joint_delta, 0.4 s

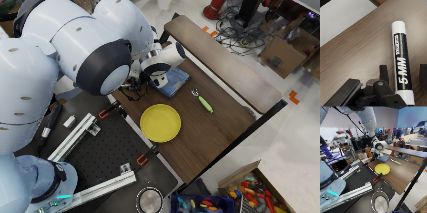R joints 1 49 11 -106 27 122 29, 454 215 -13, -52 44 -73, 65 76 1, 38. Camera 245 -275 821, 27 33 -91, 77 -64 0

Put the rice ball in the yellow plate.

R503497496499497500505501
